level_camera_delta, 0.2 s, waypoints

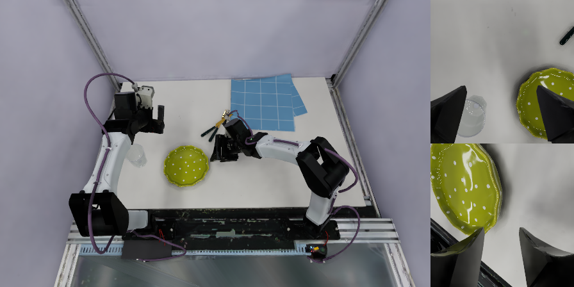R -19 890 440, -61 74 27, 79 57 21, 47. L -271 747 525, 12 68 73, 98 2 -19, 89. Camera 955, -3 87 50, 100 3 0

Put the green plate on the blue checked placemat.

R488493510504501504499
